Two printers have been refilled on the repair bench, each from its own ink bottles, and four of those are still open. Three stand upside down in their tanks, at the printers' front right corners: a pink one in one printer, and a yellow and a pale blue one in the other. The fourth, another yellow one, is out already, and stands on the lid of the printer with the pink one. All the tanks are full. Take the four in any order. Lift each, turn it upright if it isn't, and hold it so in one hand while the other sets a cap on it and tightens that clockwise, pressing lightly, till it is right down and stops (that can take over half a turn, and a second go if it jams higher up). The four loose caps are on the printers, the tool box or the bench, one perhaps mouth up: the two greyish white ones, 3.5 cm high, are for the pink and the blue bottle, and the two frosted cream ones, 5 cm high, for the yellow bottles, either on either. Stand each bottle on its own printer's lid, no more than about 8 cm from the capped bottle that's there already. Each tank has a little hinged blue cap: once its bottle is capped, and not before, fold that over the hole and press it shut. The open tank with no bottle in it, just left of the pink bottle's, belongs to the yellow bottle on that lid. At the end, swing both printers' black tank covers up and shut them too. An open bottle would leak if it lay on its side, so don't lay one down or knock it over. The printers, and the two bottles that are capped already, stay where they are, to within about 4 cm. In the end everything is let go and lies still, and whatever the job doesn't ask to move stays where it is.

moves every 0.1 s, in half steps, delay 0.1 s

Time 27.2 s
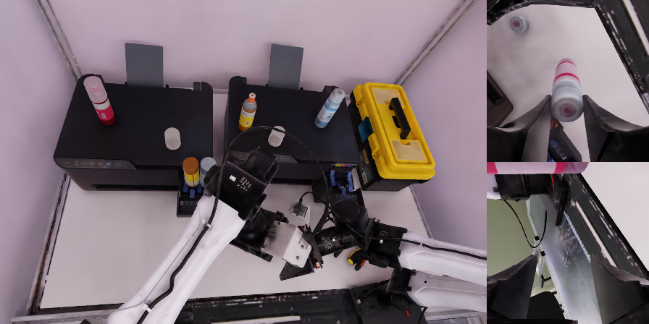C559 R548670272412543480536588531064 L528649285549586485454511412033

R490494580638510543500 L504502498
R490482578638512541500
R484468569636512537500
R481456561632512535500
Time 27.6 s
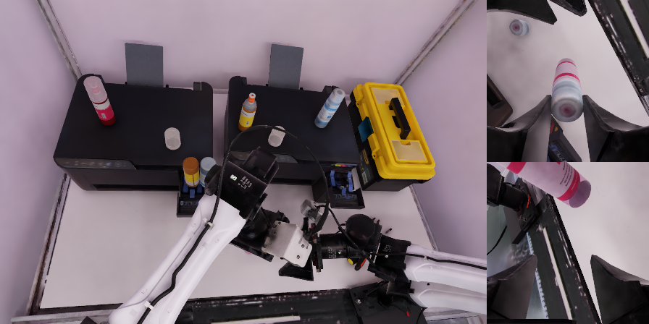C559 R548674278406534502525563574064 L529649285550585484454510412033

R469442551621512530500
R464434546611512528500
R466448538591514521500
R470458533575514516500
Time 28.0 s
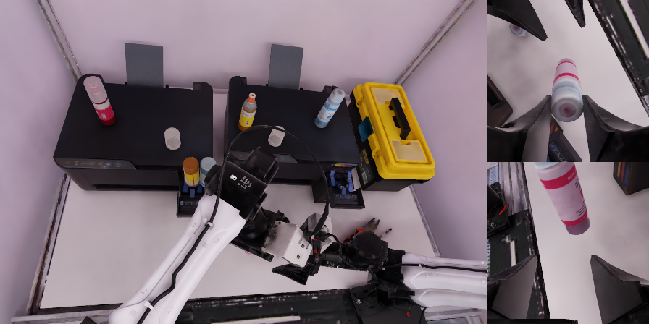C559 R543670281403521514518522596064 L529649285550585484454510412033

R479474523556512511500
R487484515540508508500
R493482516528506509500
R495478516519506511500
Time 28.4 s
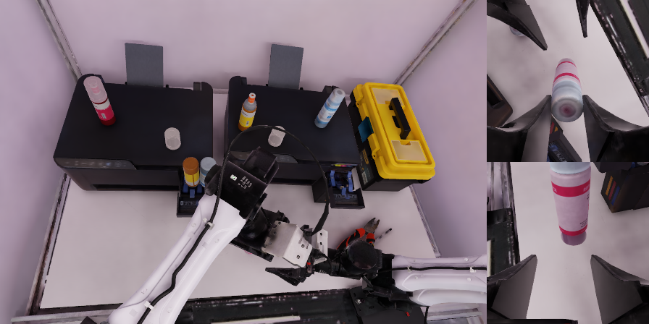C559 R540671282403518519519500598064 L529649285550585484454510412033

R497474516515506511500
R497476514513506511500
R499476512511504511500
R498476510511504511500
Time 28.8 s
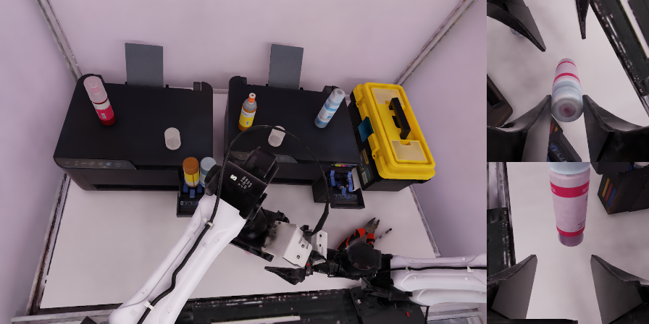C559 R540671283404518520520497598064 L529649285550585484454510412033

R498478508509504510500
R500482506508502508500
R500488504504502506500
hold
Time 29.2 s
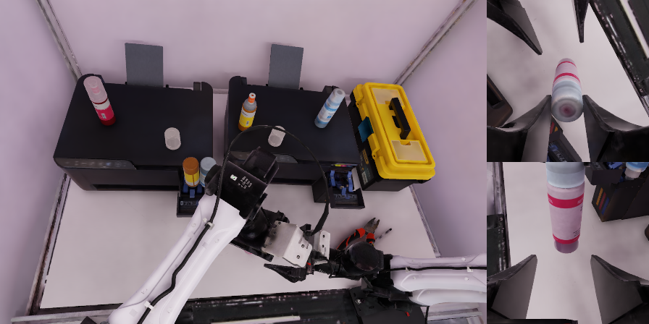C559 R539668284403513522521494597064 L529649285550585484454510412033

R504504500
R504508498
R504508498
R502506498
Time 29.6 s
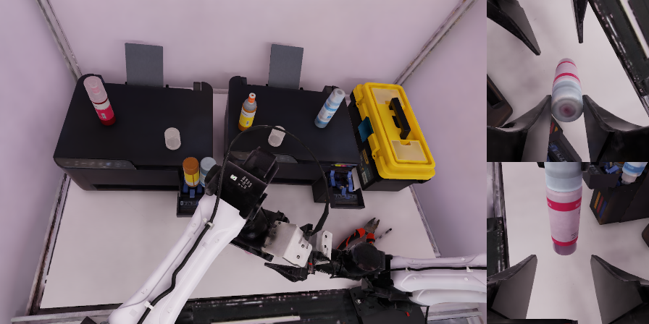C559 R540668284403511523522493597064 L529649285550585484454510412033

R500504498
R500504498
R500504498
R500504498
R500504498
R500504498
R500504500
R500504500
R500504500
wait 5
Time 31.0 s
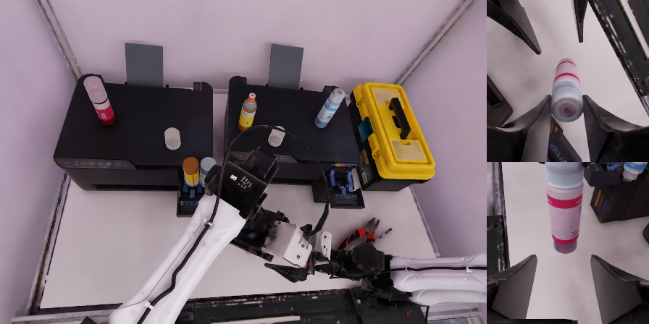C559 R540668284403512523522493597064 L529649285550585484454510412033

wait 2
R488494503
R478488507500500502500
R463488510
R451478514500500504500
R439474515
R437470517502500506500
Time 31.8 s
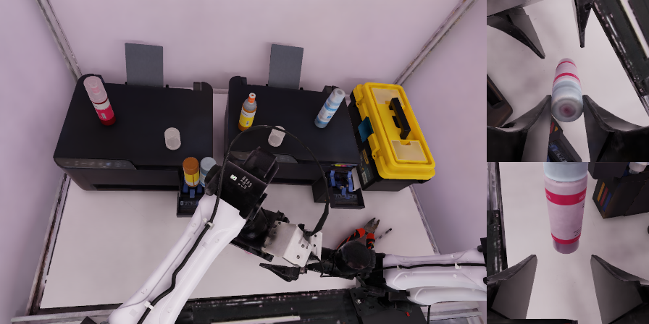C559 R537672285404517522522493597064 L529649285550585484454510412033

R437472517502500506500
R439470517502500508500
R449474513502500508500
R459482510502500506500
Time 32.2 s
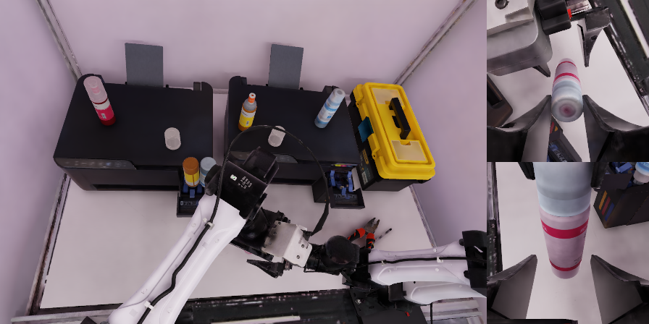C559 R529672287404518522521494597064 L529649285550585484454510412033

R474482507502500506490
R480478505502500508490
R484474505502500508483
R484472505501500510489
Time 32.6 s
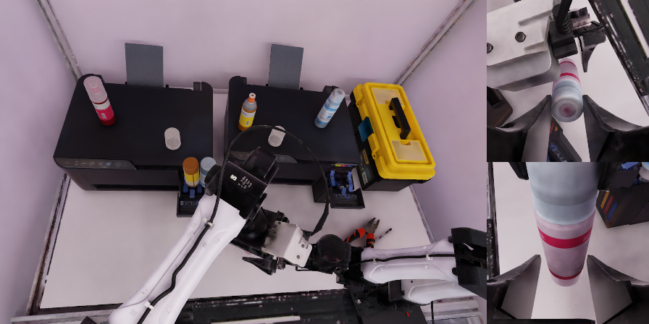C559 R527674287405520522521494597053 L529649285550585484454510412033

R484470505501500510492
R484470505501500510500
R484468505503500510500
R484468505503500510500
R486472505502500508500
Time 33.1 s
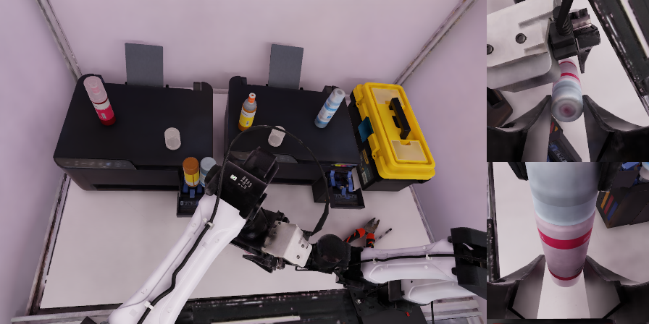C559 R526673287405520522521494597044 L529649285550585484454510412033

R490478503502500508460
R496486502502500506460
R498492500502498504465
R498492500502498504465
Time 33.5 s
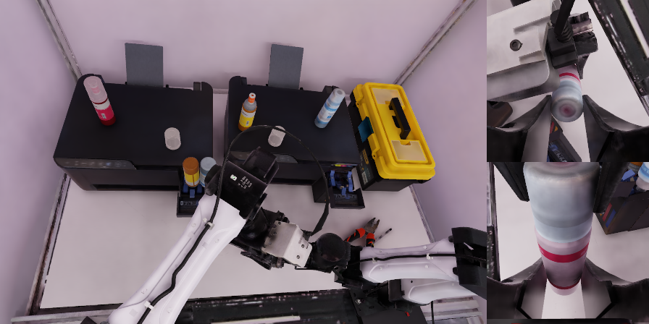C559 R525671288404518522522494597036 L529649285550585484454510412033

R498492500502500504465
R498492500
R500492500
R500492502
R500492502
R500492500
R500492500
R500492500
R500492500
R500492500
R500492500
R500492500
R500494500
R500494500
R500494500
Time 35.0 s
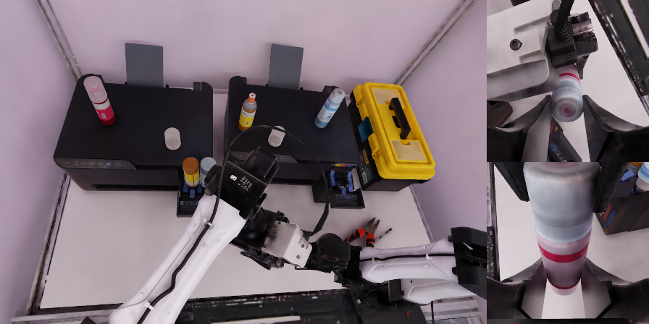C559 R525671288404517522522494597036 L529649285550585484454510412033

R500494500
R500494500
R500494500
R498494500
R498494500
R498494502
R498494500
R498496500
R498496500
R498496500
R498496500
R498496500 L500502502500500500529
R498496502 L500502502500500500529
R498496502 L500502502500500500528
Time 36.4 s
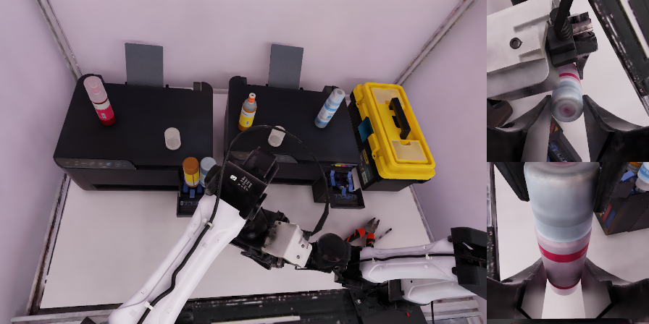C559 R525670288404515522522494597036 L529649285550585484454510412046

R504518500498500492490
R508534498495500484490
R508538498495500482490
R508538498495500482490
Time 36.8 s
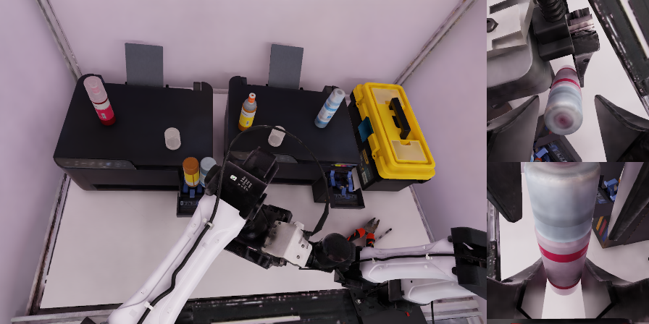C559 R524666288403509523522493597036 L529649285550585484454510412061

R508536498495500484490 L494490498500500502500
R506530498497500486490 L488478495500500504500
R504522500497500490490 L482458497504496504500
R502512500498500494490 L478438501508494504500
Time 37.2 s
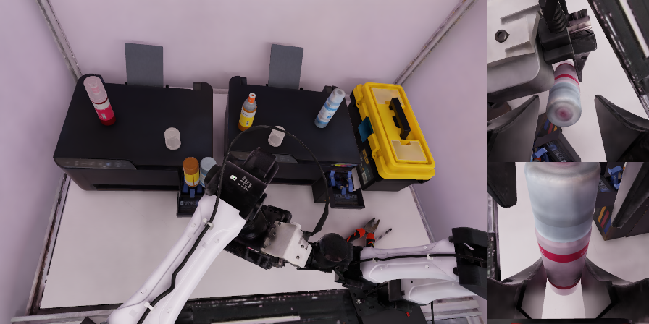C559 R525669288404515522522494597036 L528649284549585483454509412061

R502504504 L473428513512478499500
R504500504500502500490 L467430520514464497500
R509496514498506504490 L449438527514436493500
R515496523498510504490 L436436533515416489500
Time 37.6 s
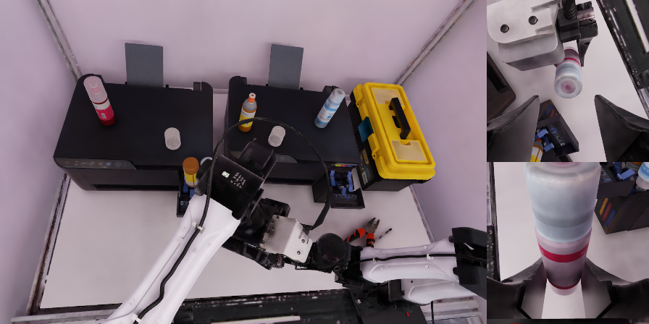C559 R525671288404518522522494597036 L525642286550586491461513409061

R526496541496518506490 L418440538517398487500
R539498558494524506490 L404456541513388485500
R560502579490536507490 L400470543509384482500
R575508592488542507490 L399472549511382477500
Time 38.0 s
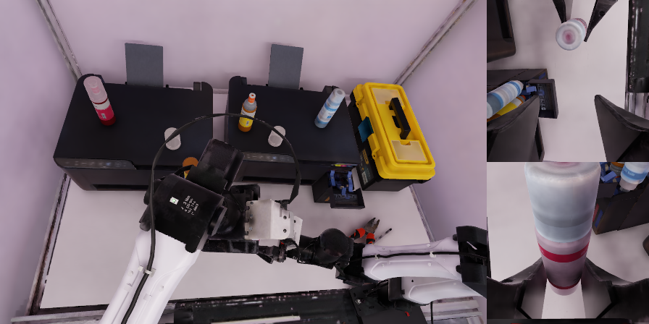C559 R527670293406516528528495596036 L512635289551584520505520402061

R593508603488552507490 L403466551515382471500
R603504611488558509490 L403460549522382467500
R597476611493562516490 L403456549526384463500
R587454610497562520490 L403454549530384461500
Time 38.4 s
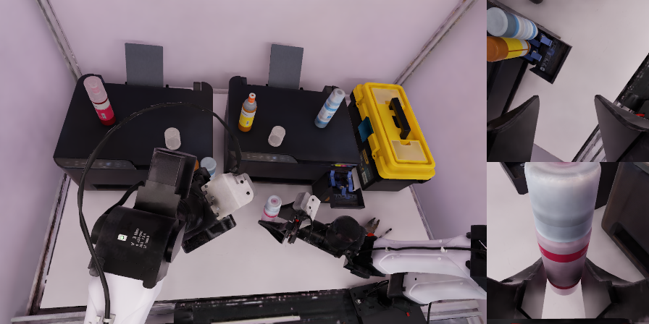C559 R539669309415515550550500586036 L496633293539578549558521421061

R563424597507558520490 L406452547532390460500
R548404589513554521490 L408450545536394458500
R547388594515556523490 L414450540538406460500
R559380605515560525490 L422450534540416464500
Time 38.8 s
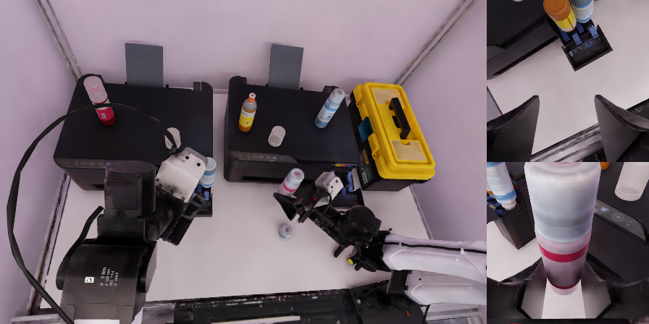C559 R547657323429504571571503571036 L481630297518567572592515464061

R584400620511570519490 L434452529536432470500
R600420627507578514490 L445456527533444474500
R606448627502578506490 L459460522527460481500
R610470624498578502490 L471466517523472487500
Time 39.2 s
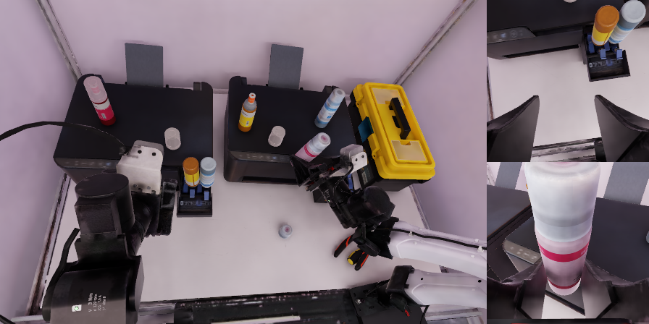C559 R557638340456490589589509545036 L472628298501558581600504495061

R603506611492570494490 L483466515518482493500
R595530597488564491490 L487470513516488497500
R572546576487550487490 L489472515516490499500
R555548563487542487490 L491472516514492499500
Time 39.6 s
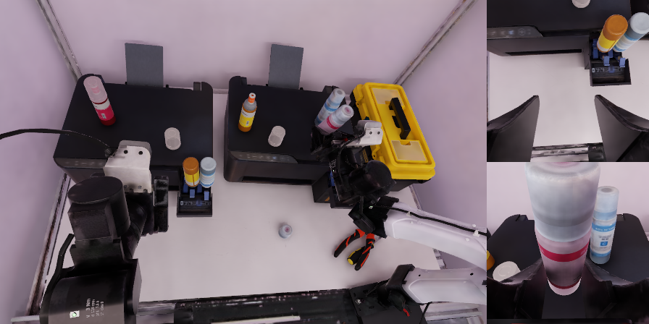C559 R571634356488490599598511514036 L471627298498556583600501502061

R530550546487528485490 L491472516514492499500
R512550535487520487490 L491472516514494499500
R505542520491512490490 L493474514514494499500
R505534514492508492490 L494478510510496501500
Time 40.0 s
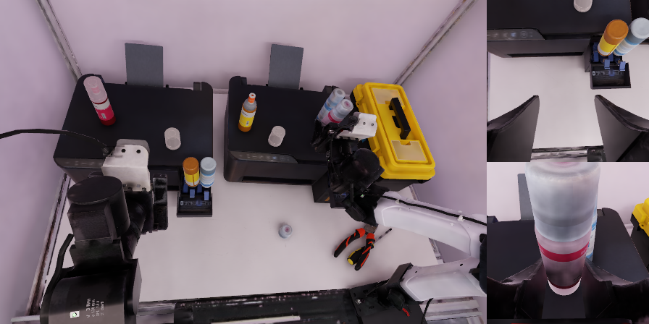C559 R575638363500494600600508500036 L470626299496554584600500504061

R506526508494506492490 L496484506508498500500
R506520508496504494490 L498492502
R506520508496504494490
R504520508496504494490
